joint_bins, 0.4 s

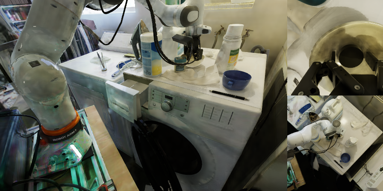R joints 14 38 -9 -81 5 124 12, 738 81 14, 7 -2 -100, 16 99 -1, 62. Camera 89 -482 354, 38 73 -57, 86 -51 -8

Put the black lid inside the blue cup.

128 128 128 127 128 128 128 188
